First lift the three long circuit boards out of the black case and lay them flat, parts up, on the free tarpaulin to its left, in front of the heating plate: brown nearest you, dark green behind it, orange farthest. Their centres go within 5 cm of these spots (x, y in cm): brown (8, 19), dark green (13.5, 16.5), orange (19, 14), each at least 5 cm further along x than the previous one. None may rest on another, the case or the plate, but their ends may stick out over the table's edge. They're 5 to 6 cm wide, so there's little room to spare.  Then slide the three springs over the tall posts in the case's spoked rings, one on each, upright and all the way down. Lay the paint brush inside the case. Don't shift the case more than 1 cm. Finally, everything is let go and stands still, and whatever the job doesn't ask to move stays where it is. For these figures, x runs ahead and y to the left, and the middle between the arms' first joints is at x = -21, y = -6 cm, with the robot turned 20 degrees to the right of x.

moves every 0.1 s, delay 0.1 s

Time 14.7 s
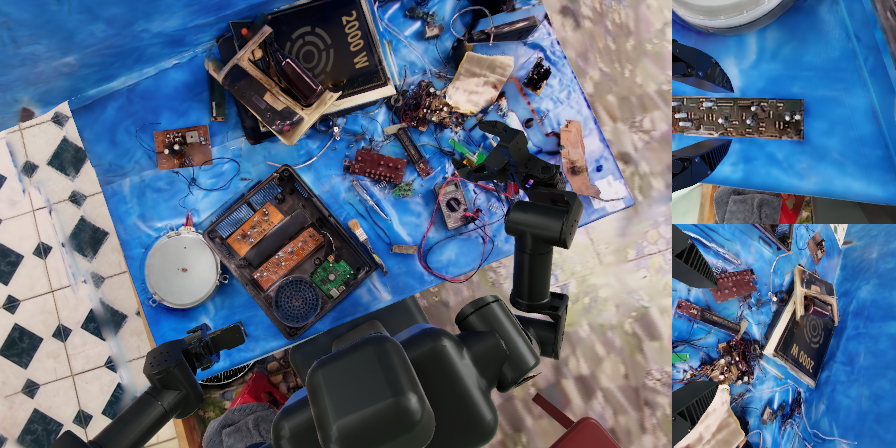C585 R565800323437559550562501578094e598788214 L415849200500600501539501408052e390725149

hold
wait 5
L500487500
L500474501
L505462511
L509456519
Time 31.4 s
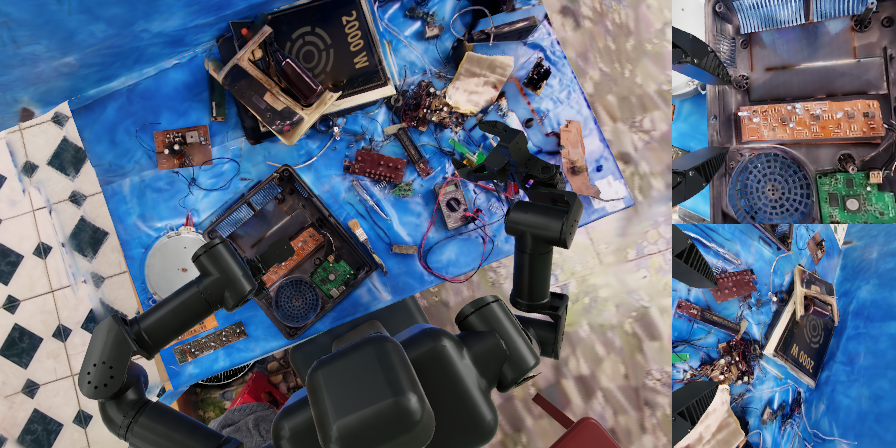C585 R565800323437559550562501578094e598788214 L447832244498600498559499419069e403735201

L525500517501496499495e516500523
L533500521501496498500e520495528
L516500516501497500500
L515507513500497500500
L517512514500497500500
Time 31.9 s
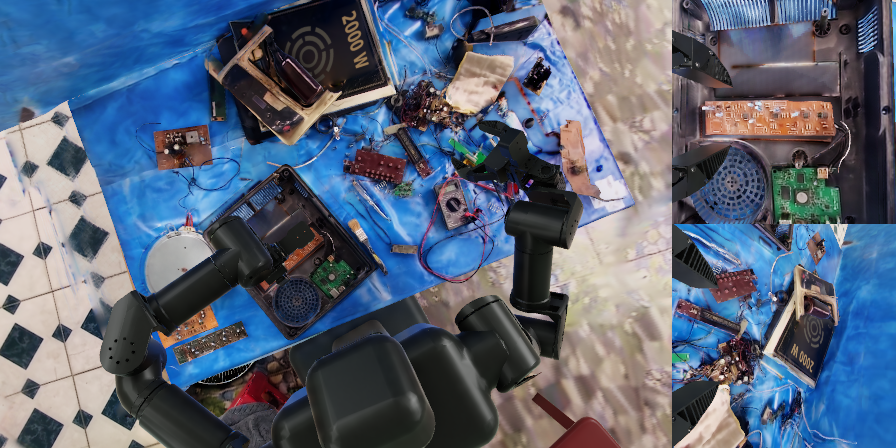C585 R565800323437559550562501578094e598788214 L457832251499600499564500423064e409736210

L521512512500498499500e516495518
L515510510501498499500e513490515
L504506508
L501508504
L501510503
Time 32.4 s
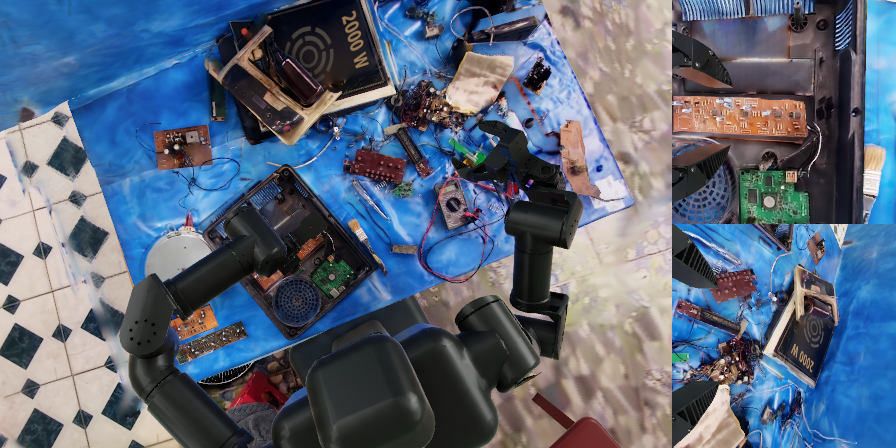C585 R565800323437559550562501578094e598788214 L465837257500600501566500425064e416736216

L501511500e505497505
L501509500e504495505
L499506501
L499506501
L500506501
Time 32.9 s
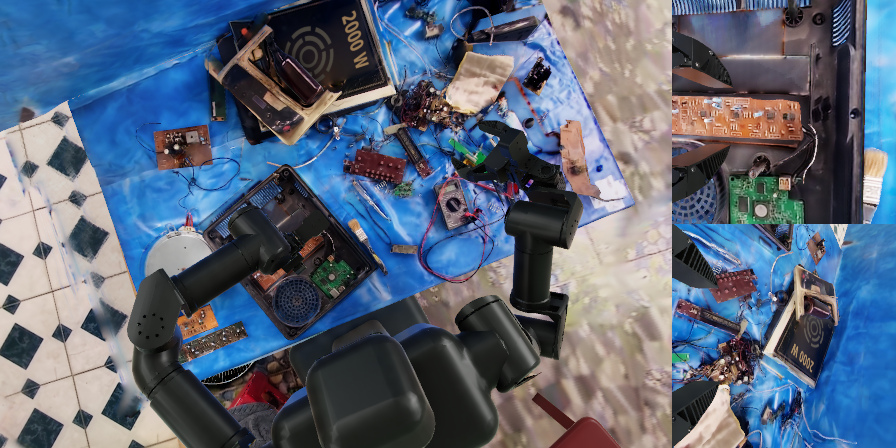C585 R565800323437559550562501578094e598788214 L466841258500600501566500425064e418736218

L500507500
L500505500
L500503499
hold
hold
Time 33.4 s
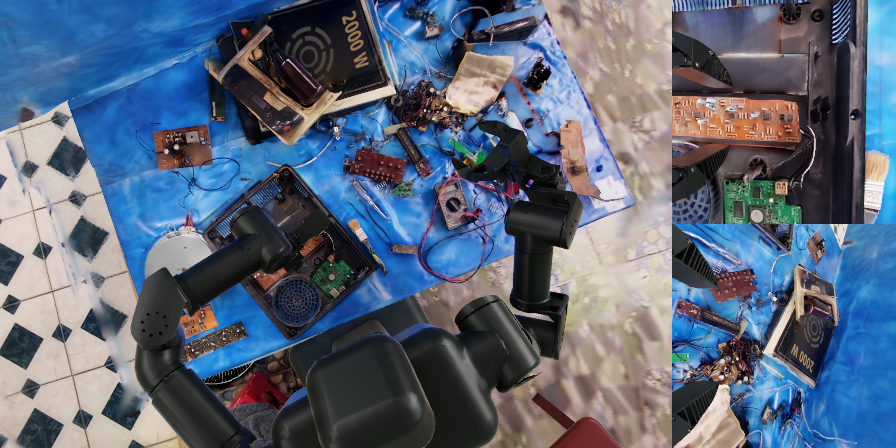C585 R565800323437559550562501578094e598788214 L466843258500600500566500425064e418737218

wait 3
L500502498
L500504497
L500505497
L499505497500501501500
L499505498
L500505499
L500505500
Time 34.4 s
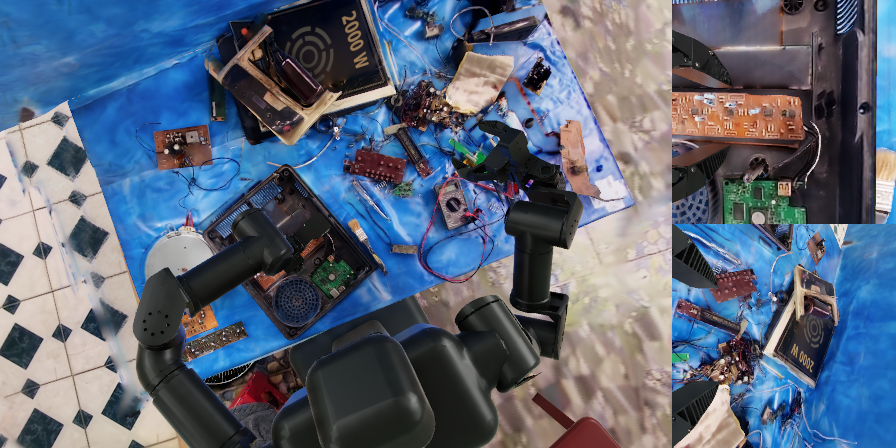C585 R565800323437559550562501578094e598788214 L466845256500600500565500424064e419738218

L500505500
L500505499
L500505499
L500505500
L500505500
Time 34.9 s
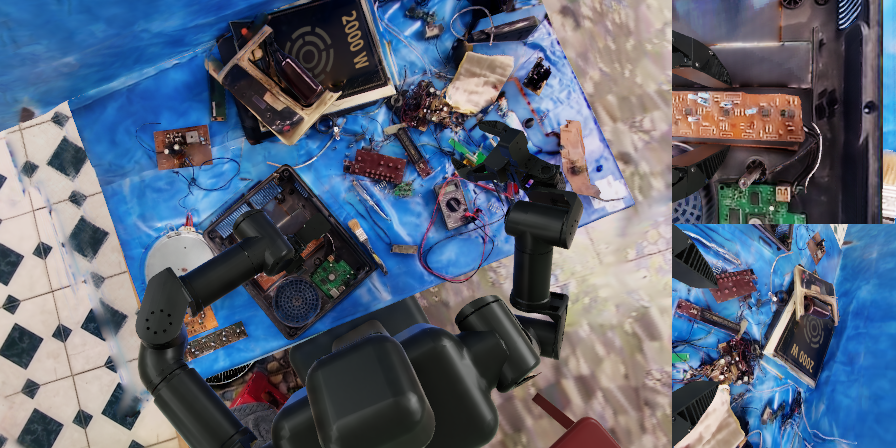C585 R565800323437559550562501578094e598788214 L466848257500600500565500424065e419740218

L500500500
hold
hold
hold
L498499501500500500484
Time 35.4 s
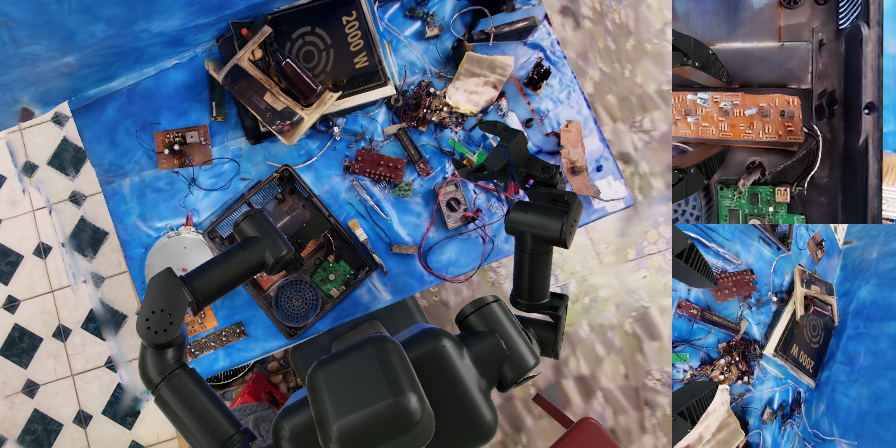C585 R565800323437559550562501578094e598788214 L466848257500600500565500424065e419740218

L497498503500500500484
L497499503500500500487
L495500504501500501494
L495499504
L495497504
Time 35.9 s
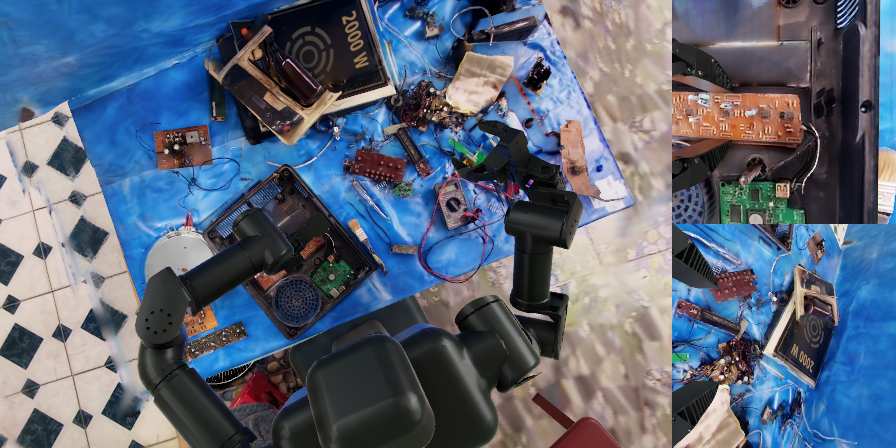C585 R565800323437559550562501578094e598788214 L466847257501600499565498424053e419739218

L496497503500500502500
L497498501499500502507
L499499501496500506500
L499499500493500510500
L500498501493500510500
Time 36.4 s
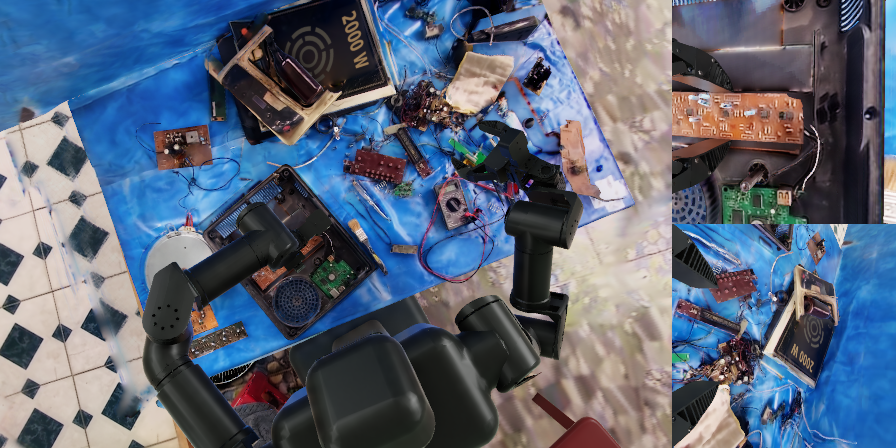C585 R565800323437559550562501578094e598788214 L465846257494600495565500424053e423739221

L498498500494500509500
L497499500497500505500
hold
L498500500
hold
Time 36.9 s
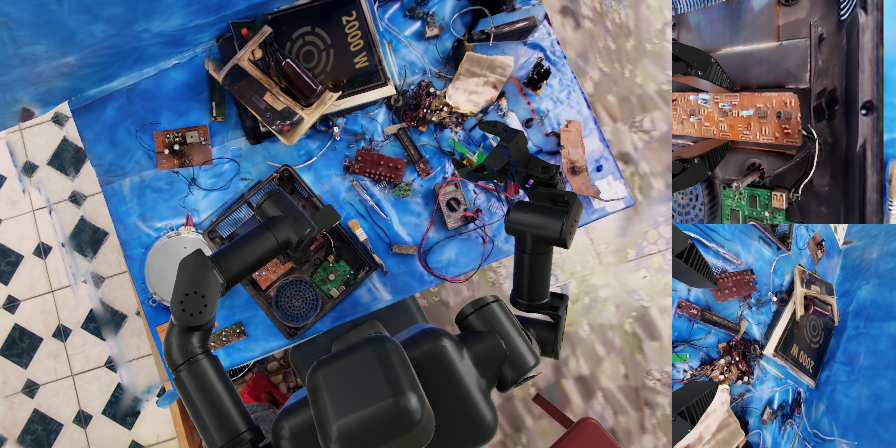C585 R565800323437559550562501578094e598788214 L465846257485598488565501424053e432738227

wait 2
L501489502501500499500
L503478503501500498500
L506468507502500497500
L507464508503500496500
L499469499503501497500e483470495
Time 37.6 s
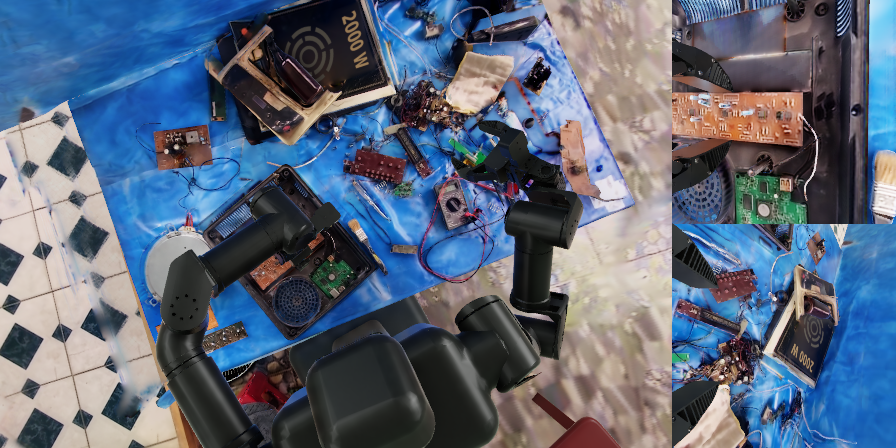C585 R565800323437559550562501578094e598788214 L466837257488599489565499424053e429734226

L491474489502503498500e479470491
L481486479501504500500
L479496475501504500500
L483501476500504499500
L484500477500504499500e481488485
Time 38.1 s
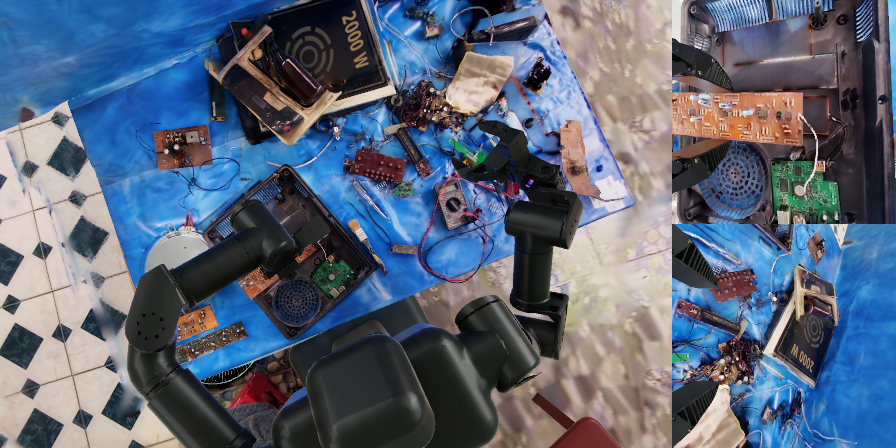C585 R565800323437559550562501578094e598788214 L459829248490599492561500421053e417724219

L482500474500505500500e481484483
L481499477500504501500
L482500476500504500500
L481500474500504499500
L484500475500503499500e484489482
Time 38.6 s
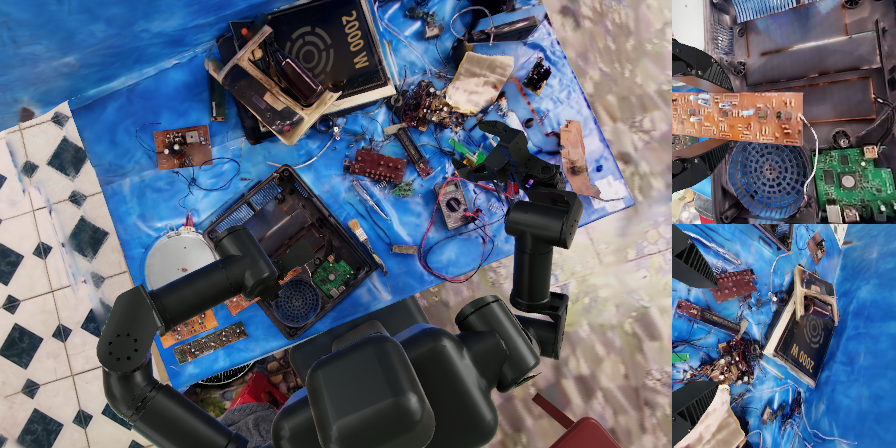C585 R565800323437559550562501578094e598788214 L450829238490599493556500417053e409721211

L484499476500504500500e486487482
L479499474500505501500
L483500475499504500500
L484500475500504499500
L481499474500504500500
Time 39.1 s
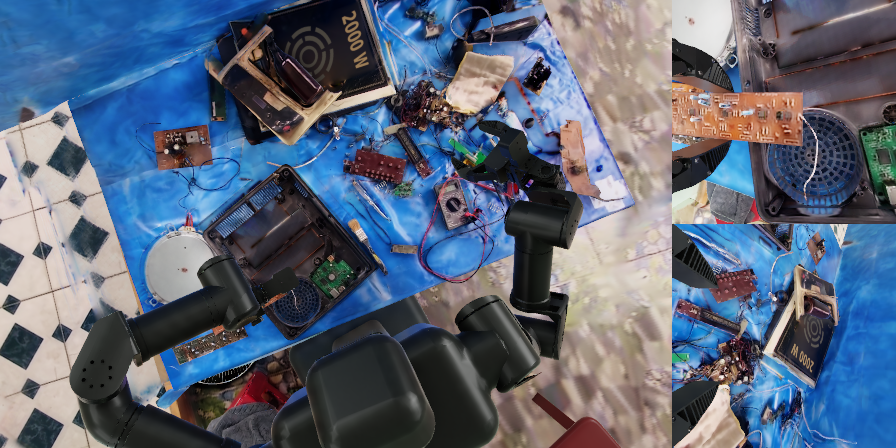C585 R565800323437559550562501578094e598788214 L440830224489599494549500413053e400717198

L484500475499503500500e488490477
L484500476500504500500
L480500473500504500500
L484500474499503499500
L486501474500504499500
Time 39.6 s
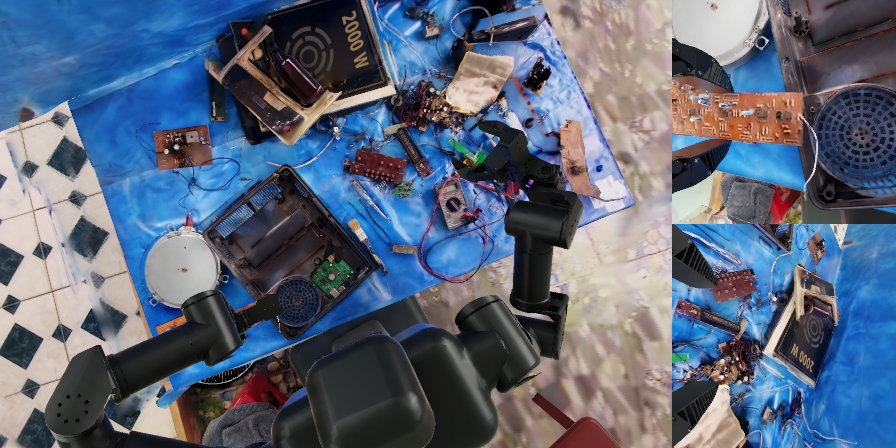C585 R565800323437559550562501578094e598788214 L431830211489599494544499410053e394714184

L484502471500505500500
L488502472499503500500
L494505472
L498509468
L501508474
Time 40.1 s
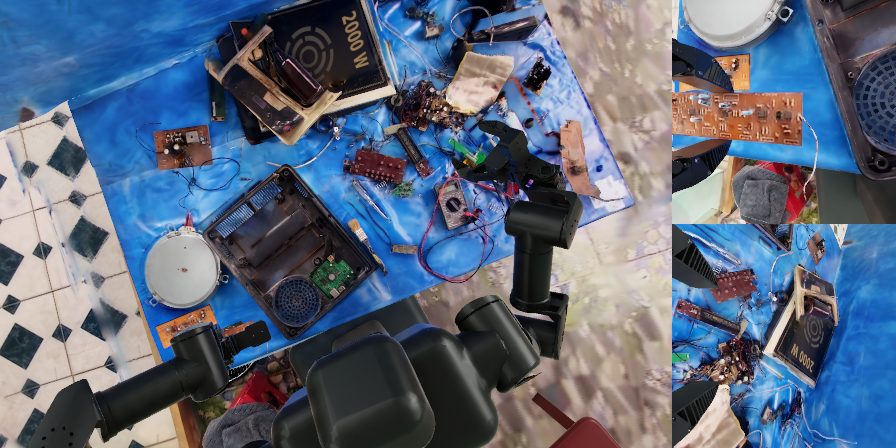C585 R565800323437559550562501578094e598788214 L425832199488599495539500408053e391712172

L503512477
L503517479
L505515478
L504515489
L502517498
